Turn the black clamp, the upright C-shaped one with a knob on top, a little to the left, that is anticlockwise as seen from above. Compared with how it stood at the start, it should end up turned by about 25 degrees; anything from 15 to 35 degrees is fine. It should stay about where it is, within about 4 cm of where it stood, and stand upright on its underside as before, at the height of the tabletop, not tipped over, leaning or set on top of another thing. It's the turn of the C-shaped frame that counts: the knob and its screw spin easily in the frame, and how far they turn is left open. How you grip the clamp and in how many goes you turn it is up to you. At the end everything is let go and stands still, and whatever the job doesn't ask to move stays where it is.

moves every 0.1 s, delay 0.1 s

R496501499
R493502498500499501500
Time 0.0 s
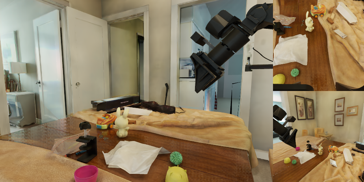C506 R553515385442569544560499580075

R483505495501498502500
R474510491501497502500
R464519486500497501500
R459530485499498499500
R452540484498498498500
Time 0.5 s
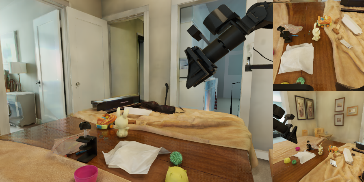C506 R540512382433559544554500584075

R449545484498498497500
R443547483499498498500
R440548483500498498500
R437550484501498498500
R435548486501497498500
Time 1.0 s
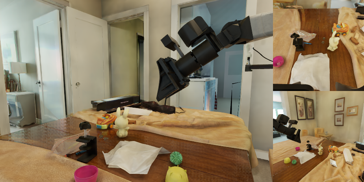C506 R513524374426555540548501588075

R432541490502497500500
R430535492503497502500
R434534495503497503500
R438537497502497502500
R446538500502497500500
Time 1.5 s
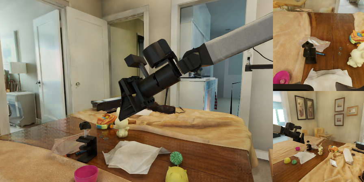C506 R484535370420547537542501591075

R450538502502497499500
R459534503502497499500
R465531504502497499500
R476527502502497498500
R482524501502497498500
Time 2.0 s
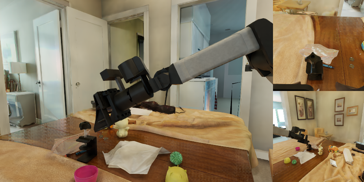C506 R467543373418544537541500591075

R490521499501497497500
R495520498500498497500
R497520497500498497500
R498521497500498496500
R499521498500498496500
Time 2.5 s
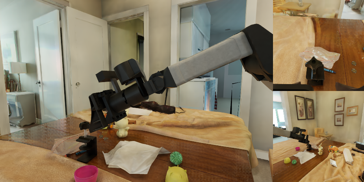C506 R465543374417542537540500592075

R499522497500498496500
R499520497500499496500
R500514498
R500506498
R500499498
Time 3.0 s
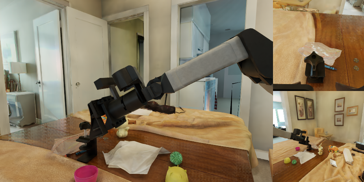C506 R465549373418545536539498592075

R500498498
R500498498
R500498499
hold
R500498501
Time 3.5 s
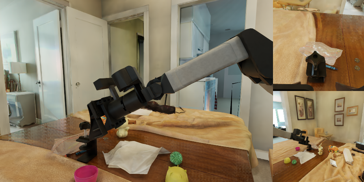C506 R465549373418545535539498592075

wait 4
R495502504
R489506507
R482513510499501500500
R482523512
R483527511499501497500
R490522508
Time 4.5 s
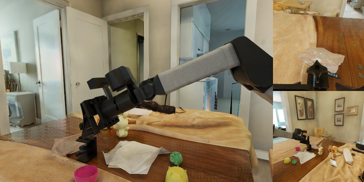C506 R457550374417544535539499592075

R491515509
R492510509
R491509509
R494513509
R495516509
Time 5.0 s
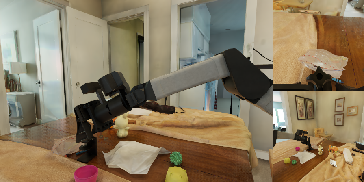C506 R453551375417543535539499592075

R495517509
R495516510
R497514509
R500512509
R502511508
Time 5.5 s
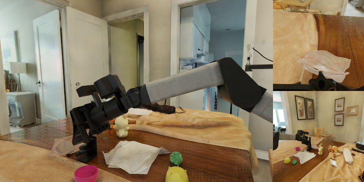C506 R450554375417544535538499592075

R502510508
R502510508
R503511508
R503511508
R503509507
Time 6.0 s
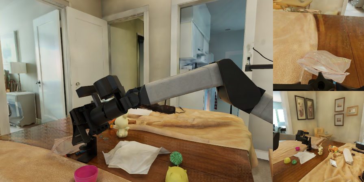C506 R450555377418544535539499592075

R502506504
R501502500
R500500498
R500500498
R500500498
R500500498
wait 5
R501500500500501500460
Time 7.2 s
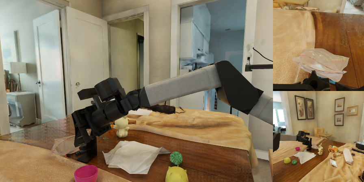C506 R451556378418545536539499592075

R501500500500500500460
R501500500500500500460
R501500501500501500460
R501500500500501500460
R501500500500501500460
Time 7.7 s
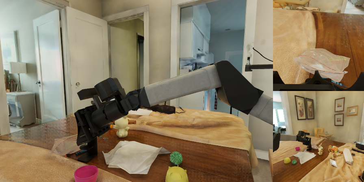C506 R451557378418545535539499592050

R501498501
R502495501
R502493501500498500490
R503490502500495500490
R503491500500490500490
R504490502500486500490
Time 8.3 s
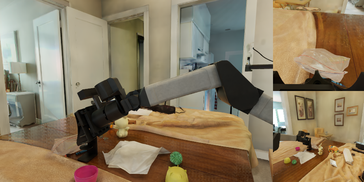C506 R451557378417545533536499593050

R504490502500482500490
R504490502500480500490
R503491502500479501490
R503491502500479501490
R503493501500480501490
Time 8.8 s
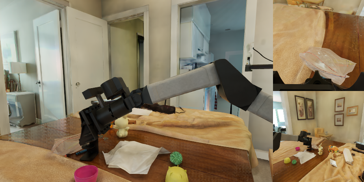C506 R452556378412546513515499599050

R501494499500481501490
R499496499500485501490
R497498499500488502490
R495499499500492503490
R495500499500494503490
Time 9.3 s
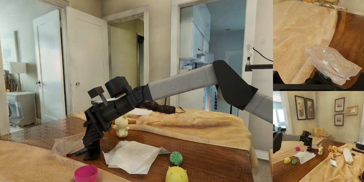C506 R453556378412547499499500600050

R495501499500496502490
R495502500500497502490
R495501500499498502525
R495501500499498502525
R495501500499498502524
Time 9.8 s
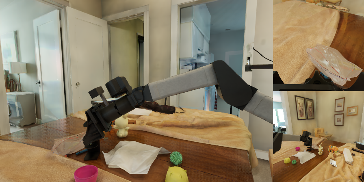C506 R453557377412547497497500600070

R495501501
R495499502
R496495502
R498492503
R499493503
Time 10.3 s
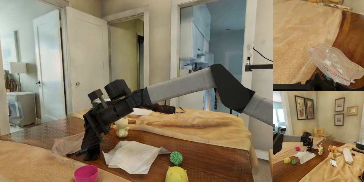C506 R452558377411546495495500600075

R500496503
R500496502
R500498501
hold
hold
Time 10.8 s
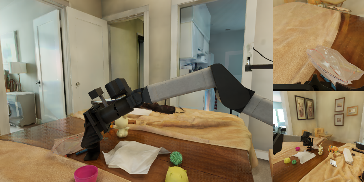C506 R452557378411545496495500600075

R502495500
R503491501
R510482502
R516473502
R527466502
R533456501
R534453501502499504500
R534456500502499504500
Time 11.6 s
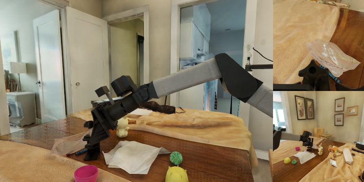C506 R461553379412547496497502600075

R529469499502499503500
R523480497
R515488496
R510490496
R507486496
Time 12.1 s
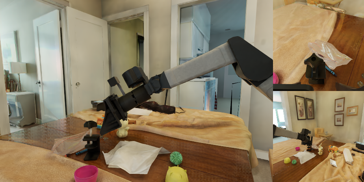C506 R468549380412547496497502600074

R506484497
R506484497
R506484497
R504485498
R502488499
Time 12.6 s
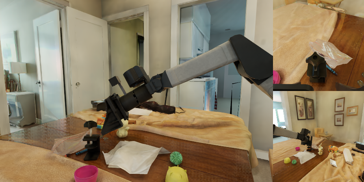C506 R469546379411546496496501600074

R501495499
R501502500
R501506500
R500504500
R500503500
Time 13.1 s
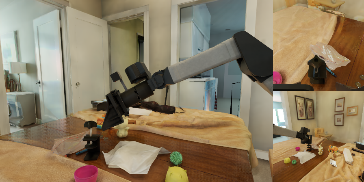C506 R469544379411545496496500600074

R500503500
R500503500
R500503500
R500503500
R500503500
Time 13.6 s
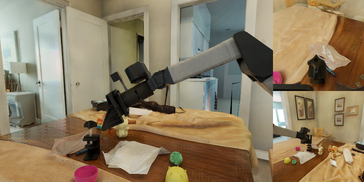C506 R469544379411545496496500600074

R500503500
R500503500
R500502500
hold
hold
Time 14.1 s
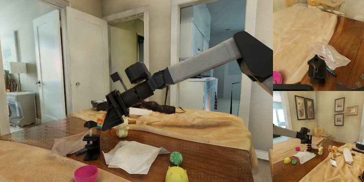C506 R469544379411545496496500600074

hold
hold
hold
hold
hold
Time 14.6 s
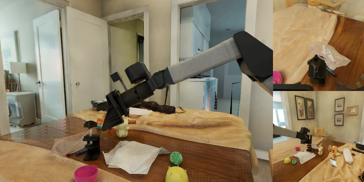C506 R469544379411545496495500600074

done
